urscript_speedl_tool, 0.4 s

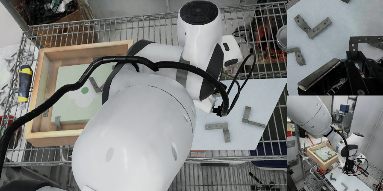R 31 786 399, 1 100 2, -84 0 54, 15. Camera 866, -14 88 45, 99 16 0

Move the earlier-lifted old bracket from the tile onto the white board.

speedl(in_tool([-0.054, -0.086, 0.040, 0.00, 0.00, -0.15]), a=5)
rq_move(254)
